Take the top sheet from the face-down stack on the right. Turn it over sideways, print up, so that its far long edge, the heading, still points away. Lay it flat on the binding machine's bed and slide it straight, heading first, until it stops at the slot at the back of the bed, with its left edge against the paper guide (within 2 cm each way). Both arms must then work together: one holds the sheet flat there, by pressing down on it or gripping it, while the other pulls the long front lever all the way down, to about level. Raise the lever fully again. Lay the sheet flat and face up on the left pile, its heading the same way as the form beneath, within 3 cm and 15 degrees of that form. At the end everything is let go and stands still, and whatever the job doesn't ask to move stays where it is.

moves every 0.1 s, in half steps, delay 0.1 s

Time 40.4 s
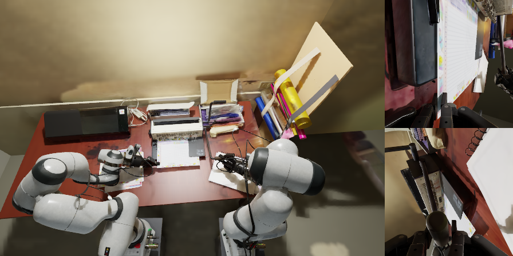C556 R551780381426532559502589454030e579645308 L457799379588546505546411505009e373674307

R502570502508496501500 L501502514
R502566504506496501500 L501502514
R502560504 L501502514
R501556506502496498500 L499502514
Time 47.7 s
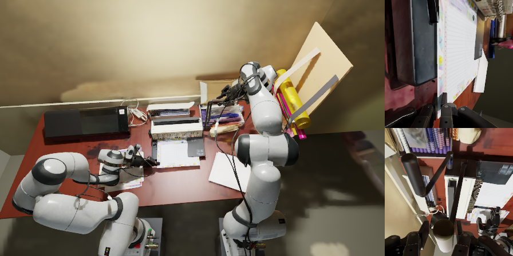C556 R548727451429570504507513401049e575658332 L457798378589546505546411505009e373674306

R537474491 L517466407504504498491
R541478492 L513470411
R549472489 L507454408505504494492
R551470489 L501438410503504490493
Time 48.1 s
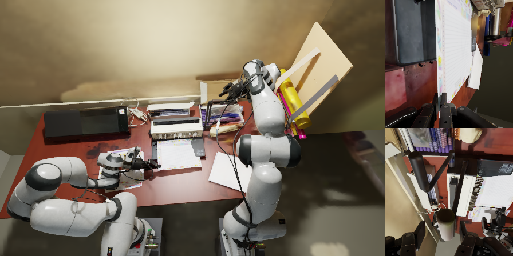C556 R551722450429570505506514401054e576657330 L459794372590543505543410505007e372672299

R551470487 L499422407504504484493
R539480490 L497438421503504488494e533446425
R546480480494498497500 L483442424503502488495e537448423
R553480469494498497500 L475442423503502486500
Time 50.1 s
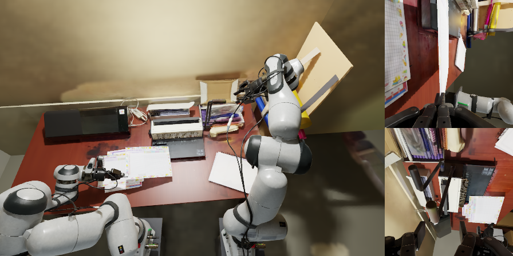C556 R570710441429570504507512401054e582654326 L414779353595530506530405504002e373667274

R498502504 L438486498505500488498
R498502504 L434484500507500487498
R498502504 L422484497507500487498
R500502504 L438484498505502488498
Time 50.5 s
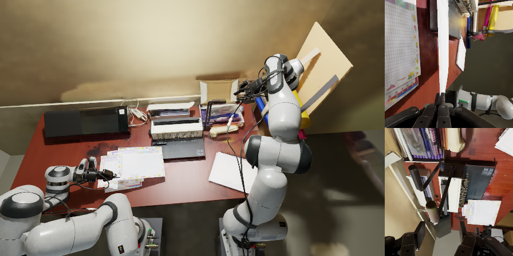C556 R570710441429570504507513401054e582654326 L402779352595529507529404505002e370672272

L434484500505502490498
L432484501505502490498e469550487
L422484501507504491498e467556489
L438482500507504491498
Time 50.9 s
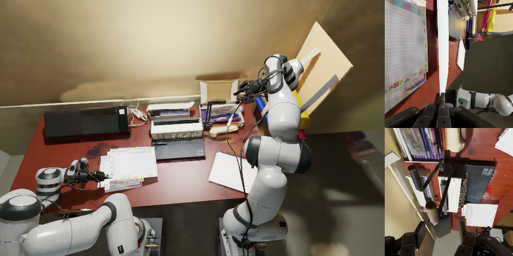C556 R570710441429570503507512401054e582655326 L391780351596528507528404505002e366677271

L432482501507502489498
L428484501507502489498
L418482500507502491498
L434482502509504493498
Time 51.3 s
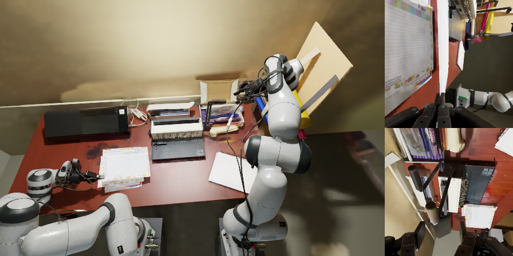C556 R570710441429570503507512401054e582655326 L379780351596526508526404506002e363684270

L438500502509504493498e473560505
L443520503509504493498
L457518504509504491498
L471534505509502495498
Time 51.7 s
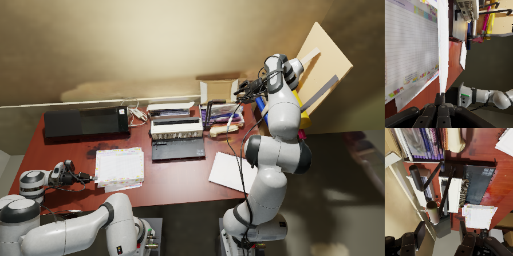C556 R570710441429570504507513401054e582655326 L369784350596527508526404506002e359691272

L485540505508504499498
L491538505508504503498
L491534507509504515498
L489528507508504525498
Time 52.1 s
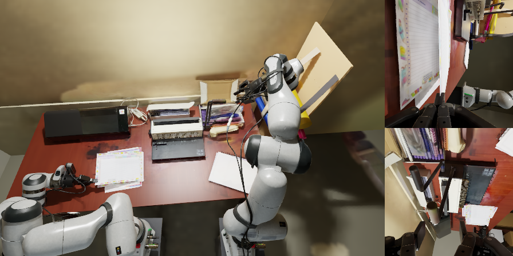C556 R570710441429570504507513401054e582655326 L367793349596526508526404507002e356698273

L487528505507504531498e511466489
L492518503507504529497e513460487
L496510500507504529496
L498502496505502529495
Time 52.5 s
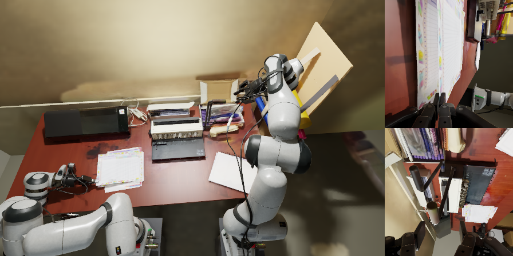C556 R570710442429570504507513401054e582655326 L365799351593535507535406506005e356699273

L499500492505502529495
L501498490505504529494
L501500490503504528494
L501498488504504524493
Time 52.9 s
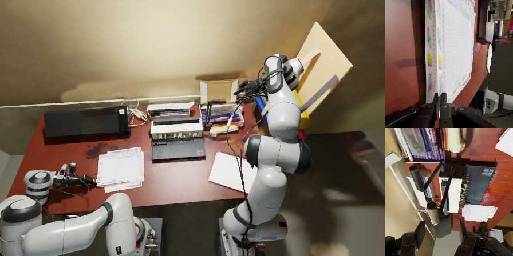C556 R570710442429570504507513401054e582655326 L365803352589545507544410507007e357695273

L501492488504504518493
L503488488505504515492
L503486488505504511492
L503486488505504509492
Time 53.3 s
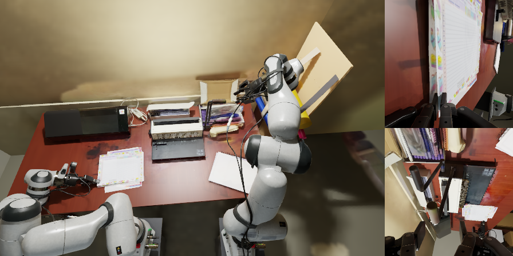C556 R570710442429570504507513401054e582655326 L365804352586550507549413507008e359692273

L503484488505504509492
L503486488503504506492
L503488488504504504492
L503492490
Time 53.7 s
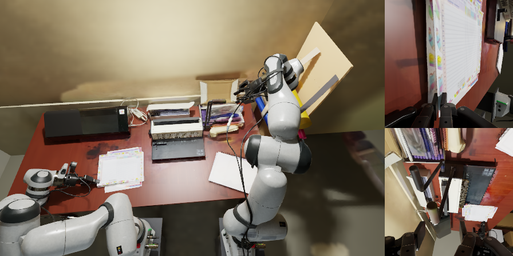C556 R570710442429570504507513401054e582655326 L365803351585552508552415506008e360690271

L503496494
hold
hold
L502502502
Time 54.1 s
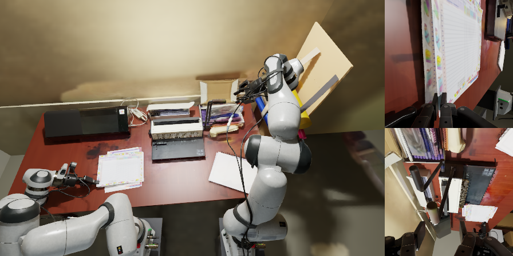C556 R570710442429570504507513401054e582655326 L365802350584553506553415504008e361688271

L502502504
L502502504
L502502504
L502502504
L502502504
L502502504
L502502504
L500502504
hold
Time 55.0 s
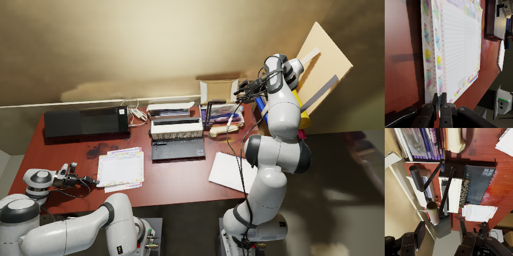C556 R570710442429570504507513401054e582655326 L365802350585553507553415504008e360688271

L498498504
L496498504
L496498504
L496498504
L496498504500500500514
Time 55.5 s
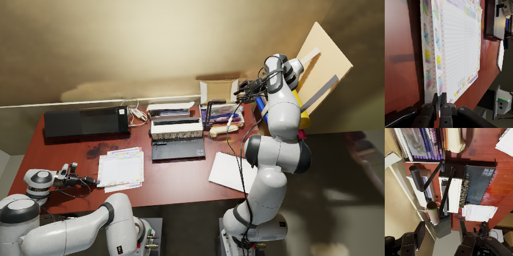C556 R570710442429570504507513401054e582655326 L366802350585553507552415504008e360688271

L496498504500500500512
L496498502500500500512
L498498500500500500505
hold
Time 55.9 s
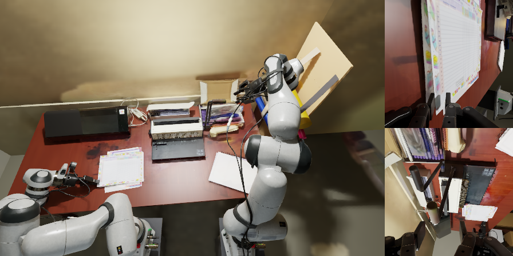C556 R570710441429570504507513401054e582655326 L364802350584553507553415504020e360688271

L504498498
L506498499
L504498498
L504498498
L504498498
L502498498
L492498497498500516500
L480498496497500532500
L459496492496500542500
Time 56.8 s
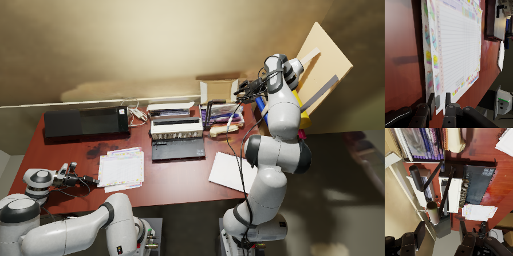C556 R570710441429570504507513401054e582655326 L364803351584554507554416504020e360688271

L447486485493500548500
L444446477492498537500
L446410473494498526500
L450382473492498517500
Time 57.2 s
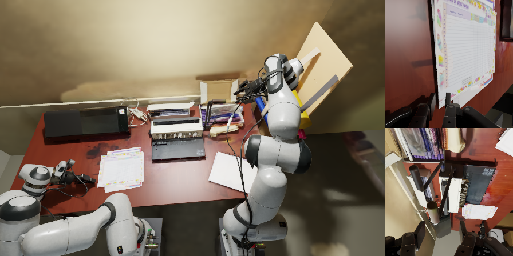C556 R570710441429570504507513401054e582655326 L356800352574567507567426503020e364681272

L454366474493498509500e550432477
L469398483495496506500e538452480
L485436493498494502500
L498472498498492500500
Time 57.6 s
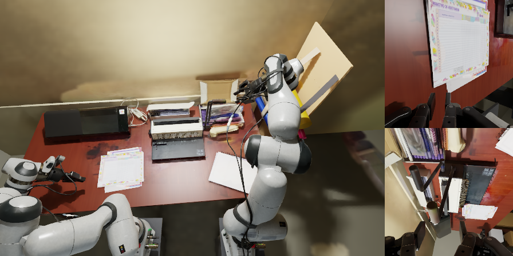C556 R570710441429570504507513401054e582655326 L349784348569572504572431503020e370672270

L508490501498492498500
L510492503498494496500
L510492503498494496500
L510492503500494496500
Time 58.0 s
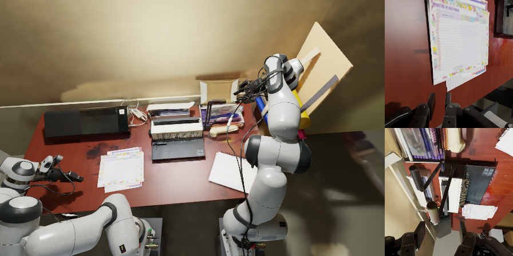C556 R570710441429570504507513401054e582655326 L349783348569573504572431504020e371671269

L508494503
L506496503
L502496500
hold
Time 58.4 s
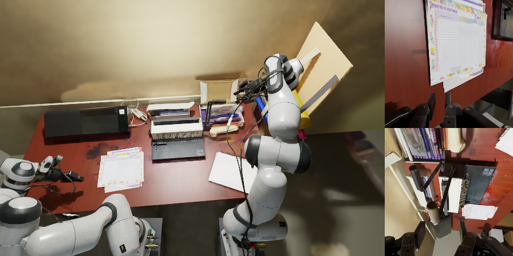C556 R570710441429570504507513401054e582655326 L350782348570571505571430506020e371671269

hold
hold
hold
hold
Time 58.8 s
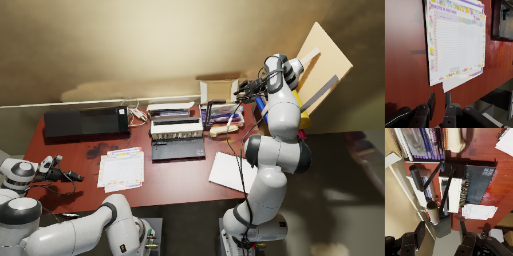C556 R570710441429570504507513401054e582655326 L350782348570571506571430506020e371671268

hold
hold
hold
hold
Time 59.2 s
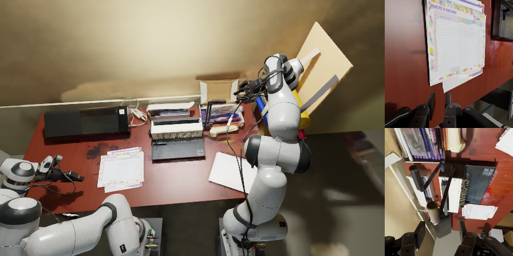C556 R570710441429570504507513401054e582655326 L350782348570571506571430506020e371671268

hold
hold
hold
hold
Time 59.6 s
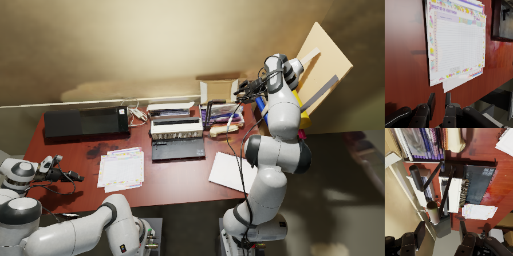C556 R570710441429570504507513401054e582655326 L350782348570571506571430506020e371671268

hold
hold
hold
hold
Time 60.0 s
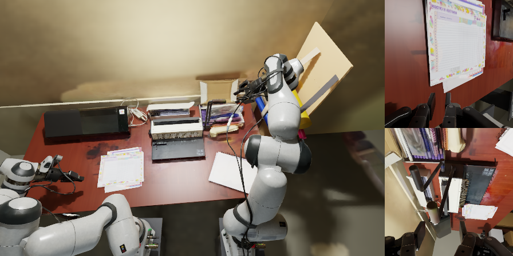C556 R570710441429570504507513401054e582655326 L350782348570571506571430506020e371671268

done
